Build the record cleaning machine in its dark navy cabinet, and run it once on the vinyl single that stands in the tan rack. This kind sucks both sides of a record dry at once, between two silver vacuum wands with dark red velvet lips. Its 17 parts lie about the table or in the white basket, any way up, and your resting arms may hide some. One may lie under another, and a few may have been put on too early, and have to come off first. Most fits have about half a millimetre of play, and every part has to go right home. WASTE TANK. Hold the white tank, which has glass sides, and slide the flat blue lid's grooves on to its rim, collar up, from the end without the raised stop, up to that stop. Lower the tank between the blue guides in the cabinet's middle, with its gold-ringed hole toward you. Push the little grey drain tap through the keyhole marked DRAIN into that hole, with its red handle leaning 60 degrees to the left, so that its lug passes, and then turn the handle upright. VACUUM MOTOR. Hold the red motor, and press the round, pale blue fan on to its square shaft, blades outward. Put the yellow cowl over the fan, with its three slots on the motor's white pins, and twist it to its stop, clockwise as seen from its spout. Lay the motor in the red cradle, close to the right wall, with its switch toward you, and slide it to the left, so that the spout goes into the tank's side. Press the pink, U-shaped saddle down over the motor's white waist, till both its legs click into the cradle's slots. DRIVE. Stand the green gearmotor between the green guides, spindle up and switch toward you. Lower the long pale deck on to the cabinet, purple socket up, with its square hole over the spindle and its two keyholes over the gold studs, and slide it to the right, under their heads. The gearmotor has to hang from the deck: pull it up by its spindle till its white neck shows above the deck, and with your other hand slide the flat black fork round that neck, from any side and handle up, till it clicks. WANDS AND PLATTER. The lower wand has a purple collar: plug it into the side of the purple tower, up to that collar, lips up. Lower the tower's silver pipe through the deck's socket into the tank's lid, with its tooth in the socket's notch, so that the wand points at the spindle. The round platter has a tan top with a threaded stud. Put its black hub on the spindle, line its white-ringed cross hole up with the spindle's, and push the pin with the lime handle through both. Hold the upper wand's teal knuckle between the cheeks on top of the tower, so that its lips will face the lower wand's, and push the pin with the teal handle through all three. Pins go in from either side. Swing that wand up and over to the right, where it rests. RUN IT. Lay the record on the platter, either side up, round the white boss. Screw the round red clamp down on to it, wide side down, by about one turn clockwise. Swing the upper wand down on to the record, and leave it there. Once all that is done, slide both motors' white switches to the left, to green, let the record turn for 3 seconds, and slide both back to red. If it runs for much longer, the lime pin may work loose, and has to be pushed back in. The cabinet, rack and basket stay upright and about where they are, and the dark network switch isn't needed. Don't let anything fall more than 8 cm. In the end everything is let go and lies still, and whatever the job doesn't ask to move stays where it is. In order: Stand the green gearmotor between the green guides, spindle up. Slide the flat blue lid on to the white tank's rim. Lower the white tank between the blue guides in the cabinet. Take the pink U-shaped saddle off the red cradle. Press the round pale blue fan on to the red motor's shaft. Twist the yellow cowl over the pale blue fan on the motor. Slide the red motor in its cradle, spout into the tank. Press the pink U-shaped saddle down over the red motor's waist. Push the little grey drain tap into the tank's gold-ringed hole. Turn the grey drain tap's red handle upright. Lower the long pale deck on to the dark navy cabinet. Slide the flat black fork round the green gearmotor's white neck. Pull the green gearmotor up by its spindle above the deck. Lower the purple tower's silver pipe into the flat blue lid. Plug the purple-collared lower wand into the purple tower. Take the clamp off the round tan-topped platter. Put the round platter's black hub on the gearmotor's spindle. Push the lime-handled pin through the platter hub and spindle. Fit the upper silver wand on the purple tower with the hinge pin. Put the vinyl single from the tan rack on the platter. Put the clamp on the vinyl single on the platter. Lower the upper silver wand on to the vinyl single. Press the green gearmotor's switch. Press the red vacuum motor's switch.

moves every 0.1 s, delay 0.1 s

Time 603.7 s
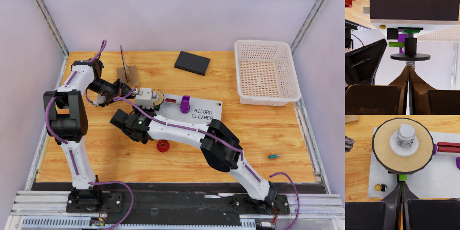C559 R478711383518542589598489485000 L464706393573568499502500600000

R504499506
R504499506
R504499505
R503499504
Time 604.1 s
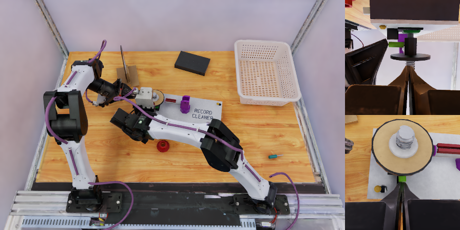C559 R479711383518542589598489485000 L464706393573568499502500600000

R502499502
R502499502
R501499502
hold
hold
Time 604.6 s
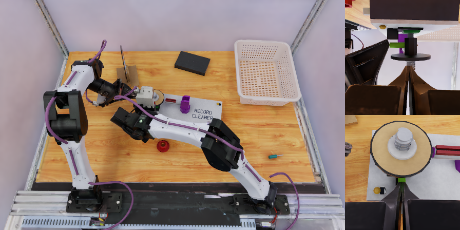C559 R479711384518542589598490485000 L464706393573568499502500600000

hold
R501500496499501499500 L497497498499500500500
R502499491 L495493496498501500500
R504497483499502499514 L486488497498500501514
R504494475499503500512 L479482500499500503509
R512488471499505501528 L464491509501496509524
R519481469499507502518 L453505515501493515515
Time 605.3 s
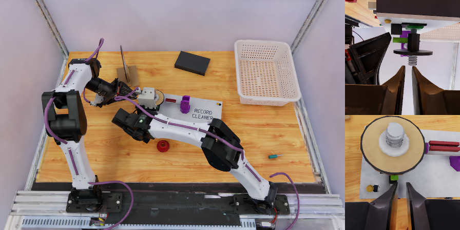C559 R481712382521543588598488483012 L462704392573568497502503600010

R529474470500510503530 L442528518498489522530
R540472473499512503518 L434542522496486527519
R550472473499515503514 L428551525495483530520
R558474472498516502500 L425554528496482531508
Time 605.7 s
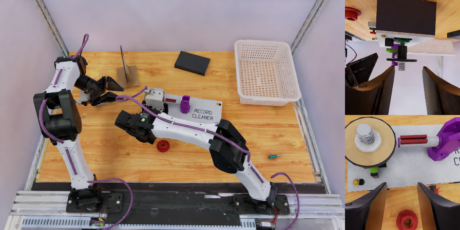C559 R490704376527546584596492473045 L446708396561579503491504599043

R567481471497519501500 L425552530497481531505
R573487471496521501500 L426549530497481531500
R578495473495523502500 L435542528498484527500
R581502474494525503500 L444535525499486523500
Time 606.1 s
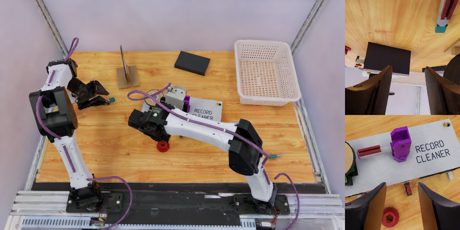C559 R504696371536548580591498460047 L429721401541591505475506597049

R582506474494526503500 L460523519500491516500
R582507474494526503500 L473513515501494511500
R580508474494525502500 L482505512502496507500
R580508473493525502500 L487502511502497505500
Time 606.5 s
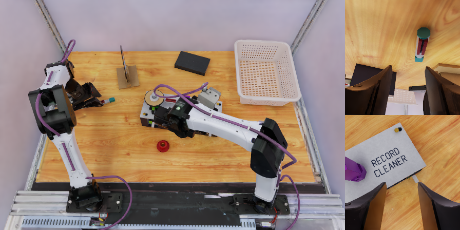C559 R532694366554553566576502436047 L418730404527596504466505594049

R576510475494524503500 L489501510502497504500
R574512475494523503500 L489501509502498504500
R567524475495521503500 L491502507502498504500
R558535476496519503500 L493502504
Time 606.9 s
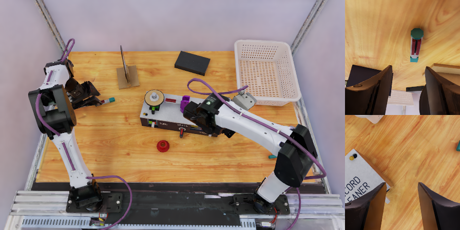C559 R558695360565558549557505418047 L416729406525597506464503593049

R549550476497517503500 L497502502
R543559477498515503500
R541562477498513503500
R540562478499513503500
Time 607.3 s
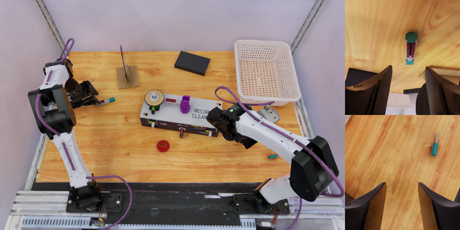C559 R577708352572560534540504408047 L415730407522597507463502593049

R537556479499511502500
R534551480497510501500
R525538482495507500500
R518527484494504500500
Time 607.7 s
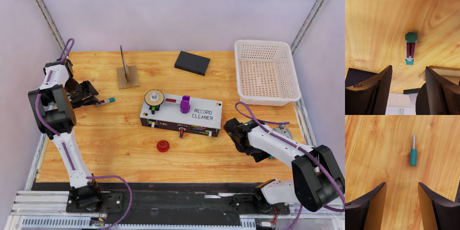C559 R591724344576561522525505403047 L415730407522597507463502593049

R507516490495501500500
R502510493495499500500
R499507494494498499500
R499507493493498499500
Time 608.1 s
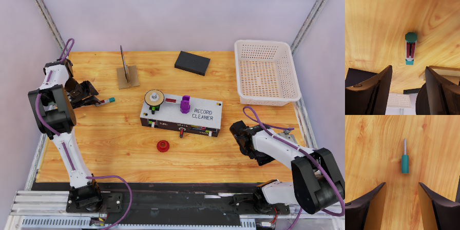C559 R595727343576562520521506402047 L415730407522597507463502593049

R499507492493498499500
R500507491493498499500
R500506491493498499500
R500505493494499499500
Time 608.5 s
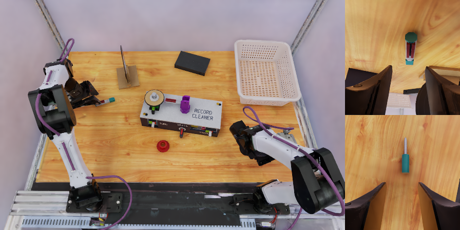C559 R595728342576562520522505402047 L415730407522597507463502593049

R500503496496499499500
R500501498
hold
hold
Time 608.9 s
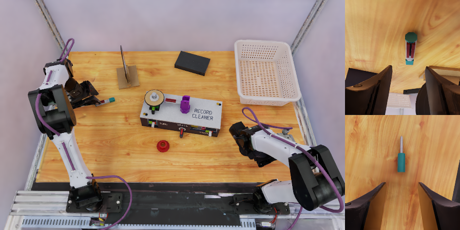C559 R595729341576562518522501402047 L415730407522597507463502593049

hold
R503503504501500499500 L503504503501500499500
R506506508502500499500 L507507507502500498500
R511511510 L509513508503500498500
R515513511503500499500 L511518508
R514510512504500499500 L512517505
R513507512504500498500 L512517504
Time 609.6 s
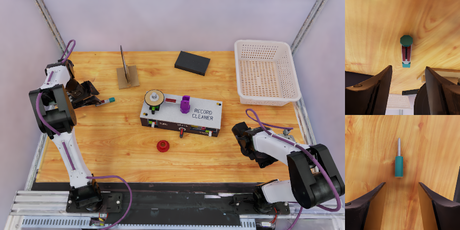C559 R597733341576563516522498402047 L415733408522597509463499593049

R511504513505500498500 L510515503
R512504511504500498500 L508514501
R511503509504500498500 L507513500
R511502507503501497500 L508511499499500497500
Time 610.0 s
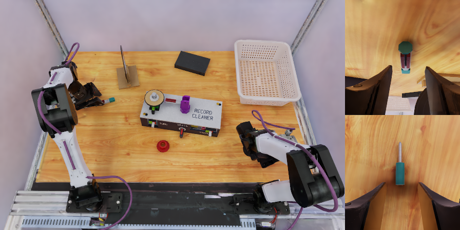C559 R600735342576563516522498402047 L416736409522597510463499593049

R510501505503502497500 L508510499498500497500
R511501503503502497500 L509510498498501497500
R509500503503502497500 L508508498
R508499504504502497500 L507505499
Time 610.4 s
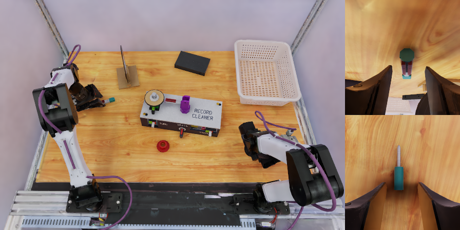C559 R601737342576563515522497402047 L417739409522597508463500593049

R506497507505501498500 L507502500
R505497507505501498500 L506502500
R505497506504501498500 L506502499
R505496506504502498500 L506502499
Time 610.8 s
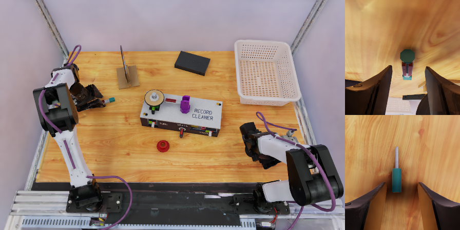C559 R602737341576563515522497402047 L417739409523597508463501593049

R505496505504502498500 L504502499
R504496504503501498500 L503502498
R502497503503500498500 L501502499
R501498502
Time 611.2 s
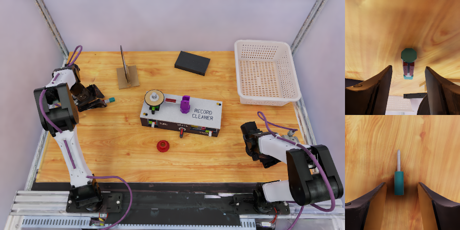C559 R603737343577562516521499402047 L419739409524597508464501593049

hold
hold
hold
hold
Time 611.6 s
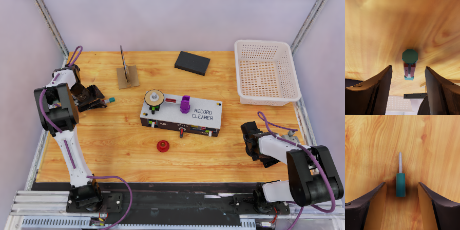C559 R603736343578561517520501402047 L419740409524597508464501593049

hold
R500500499499500500460 L499500500500499501460
R500500499499501500460 L499500500500499501460
R500500499499501500464 L499500500500500500461
R500500499499500500488 L499499500500500501485
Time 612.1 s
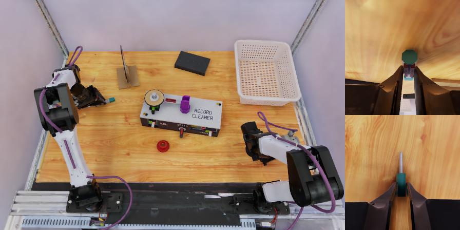C559 R603736343578561517520501402012 L419740409524597508463502593015

R500500499499500500488 L499499500500500501485
R500500499499500500489 L499499500500500501485
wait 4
R500495497498501500490 L501494498500501500490
R501490493496501500490 L502488496499502499490
R494479494498499501490 L509474495503509498490
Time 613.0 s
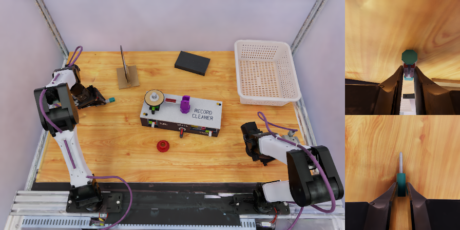C559 R603736342578561516520500402012 L419740409524597508463502593015

R488468498502498503490 L515460494506516497490
R471459506507492506490 L528443492515531496490
R459457510510488508490 L539427494524542494490
R446457513511483510490 L549415495533552493490
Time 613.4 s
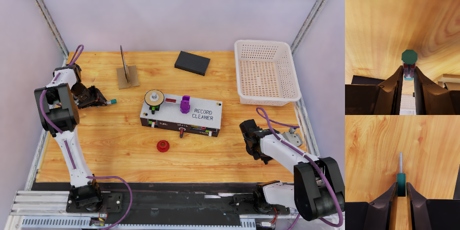C559 R599727343576561522526502403013 L423736406527596506476501597015

R440457513511482512490 L554413492536557492490
R435456514512481513490 L556416490537558493490
R433455515512480514490 L555420489537558493490
R431455516513479514490 L552423489537555494490
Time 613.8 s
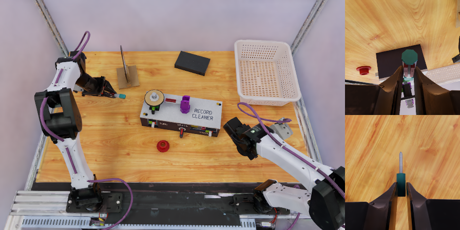C559 R583715349565562544544515412013 L436718404536592516517477596015

R430454517513478515490 L549424489538552494490
R425456519514477516490 L546427489537549494490
R420458522515475518490 L544428488537547494490
R414468523516473519490 L544427489540547494490
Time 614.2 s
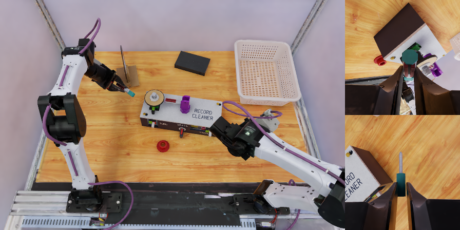C559 R560700354542561567562534430013 L452699402550584521560449562015

R409477525517470520490 L546426488542548493490
R410486523517470520490 L550430488546551493490
R413494521515470519490 L554434488550554492490
R421499517513472517490 L557451487551555492490
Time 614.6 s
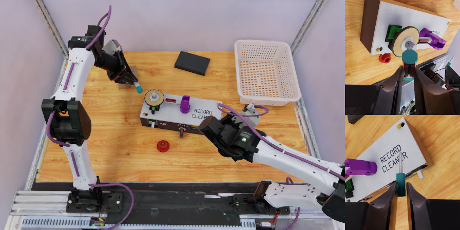C559 R539695359515554583571553453013 L466684400562575522575435513015

R425498515512473516490 L559464487551556492490
R432495512512475516490 L559475488552555490490
R437494510511476515490 L560478491554554488490
R445494507509479513490 L561481492555553485490
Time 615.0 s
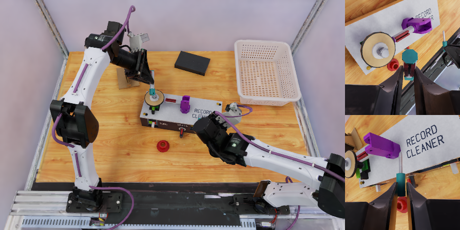C559 R524699363494548588573562471013 L483679395575565513562438452015

R452494506508482511490 L561486491555553484490
R464494503506486509490 L560489490553551482490
R474495501505489507490 L560489490551549480490
R480494498503491506490 L553493492543542481490
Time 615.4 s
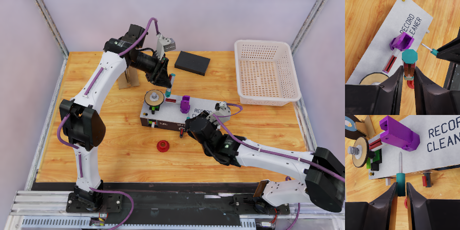C559 R515701366482544588573566482013 L500678390584555501523465409015

R483493498503493506490 L546498494535535482490
R485494502502493505490 L531498497523524486490
R486494506502493505490 L520495500515516489490
R488494510502493505490 L511491501509510491490
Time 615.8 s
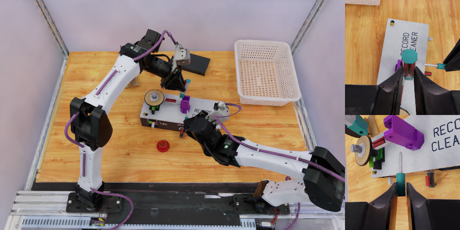C559 R513701366480543588573567484013 L512680388587548489492491401015

R490492515503494505490 L508490501507507492490
R491490513503495505490 L508488501506506492490
R489489509503495506490 L508487502506505491490
R487488505503495506490 L508492502506505491490
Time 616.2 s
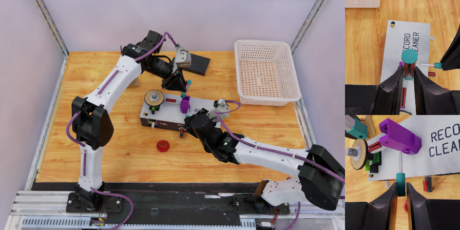C559 R514702369480544587574566484013 L513682388587548488489494401015

R486486504504495506490 L508498501505505492490
R487486504504495506490 L506501498504505493490
R487486504504495506490 L505499497503505493490
R487486504504495507490 L505494498504505493490
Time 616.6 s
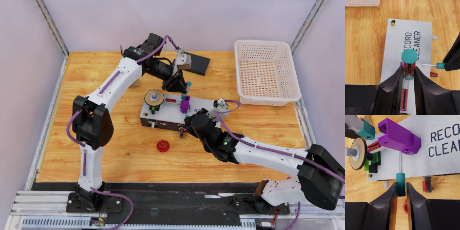C559 R514703369480544587574565484013 L513686388587548487489493401015

R488487504503496506490 L506488498505505492490
R490489503503497505490 L505487498505504493490
R493492502502498503490 L505487498505504493490
R496494501 L505487499505504493490
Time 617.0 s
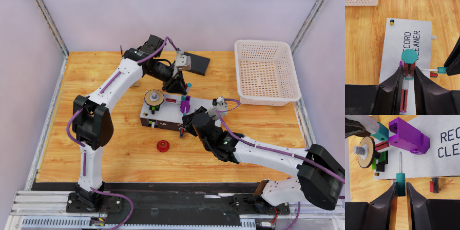C559 R512700370475542587572569488013 L513686388587547487489493401015

R498496501 L505487499505504493490
R500497501 L505488499505504493490
R500498500 L504489499504504494490
L502490499503503496490
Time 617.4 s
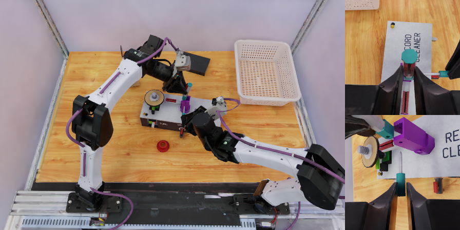C559 R511700370473541587571570489013 L514686388588545486487496401015

L501492499502501498490
L499494499
L499495500
L499496499
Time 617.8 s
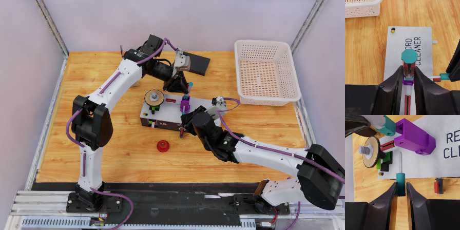C559 R511699370473540588571570489013 L515684388589542485484498401016

L499496499
L499498500
hold
hold
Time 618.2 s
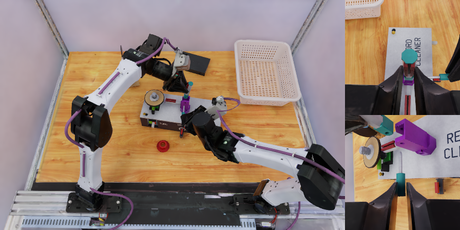C559 R511699370473540588571570489013 L515683388590542485484499401016

R502501500
R502501500
hold
hold
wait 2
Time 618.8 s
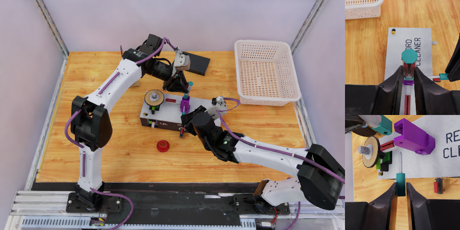C559 R511699370473541587571570489013 L515683388590542485484499401016

hold
L500503501500500500490
L501506501
L502507501501501499490
L502508501
L501510501
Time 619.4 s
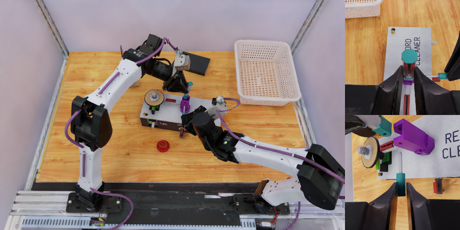C559 R511699370474541587571569489013 L515683388590542485485499401016

L501512500
L501513499
L501511499
L501508500
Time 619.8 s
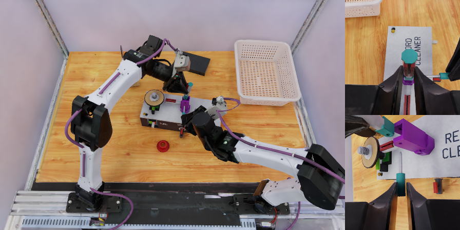C559 R511699370474541587571569489013 L515685388590542485485498401016

L501506500
L501506499
L500505499
L500503499
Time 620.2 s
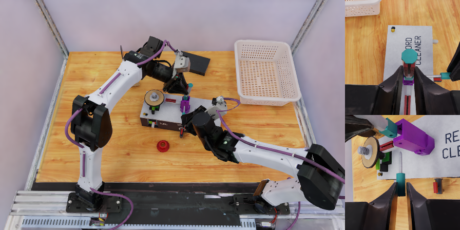C559 R511699370474541587571569489013 L515686388590542485485498401016

hold
hold
L500498499
L500497499
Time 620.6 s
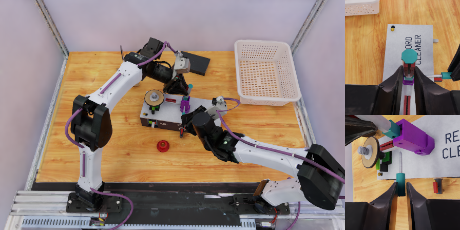C559 R511699370474541587571569489013 L515687388590542485485498401016

hold
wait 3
L501503500
L501506500
L501506500
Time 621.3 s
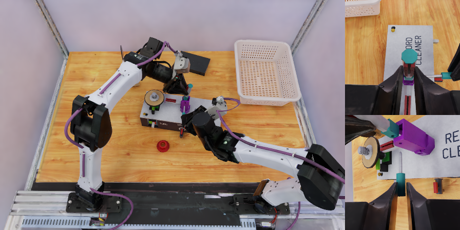C559 R511699370474541588571569489013 L515687388590542485484500401016

L501509500499501500490
L501509500498501500490
L501510500
L500510500
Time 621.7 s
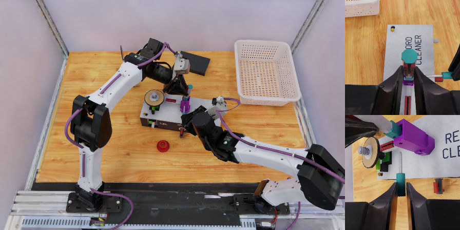C559 R511699370474541588571570489013 L515688388590542485484500401016

L500510500
L500509500
L501508500
L501508500
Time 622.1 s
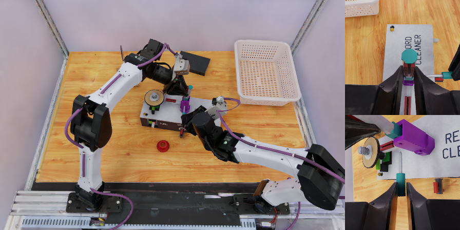C559 R511699370474541588571570489013 L515688388590541485483500401016

L500507501
L500507500
L500507500
L500507501
L500507501
L500506501
L500506501
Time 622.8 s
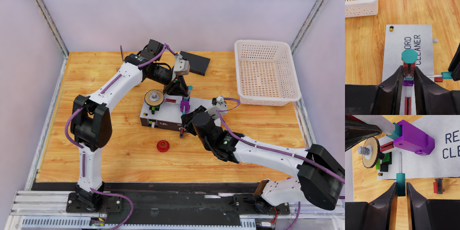C559 R511699370474541588571570489013 L515689387590541484483499401016

L500504501
L500502501
hold
hold
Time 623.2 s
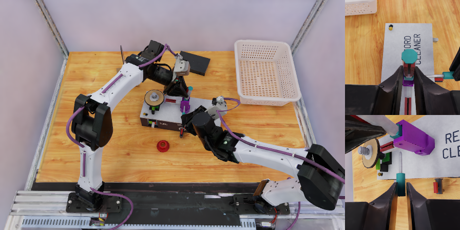C559 R511699370474541588571570489013 L515690388590541484483498402016

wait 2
R500499502502502501490
R500498505504504501490
R500498506505505501490
R500500507505506501490
R498505505504505499490
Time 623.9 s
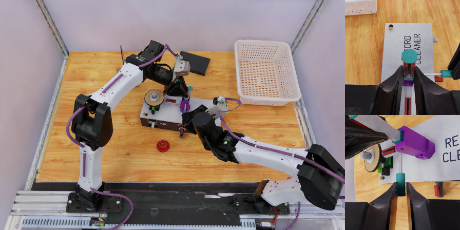C559 R512698371476538590570571489013 L515690388590541483483498402016

R497510503502504498490
R497511501501502498490
R497509501
R497507500
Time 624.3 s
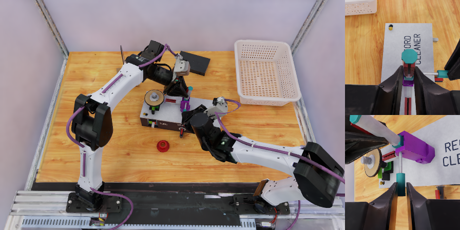C559 R512698372480536591570570488013 L515690388590541483483498402016

R497507500
R497507500
R498508500
R498507500
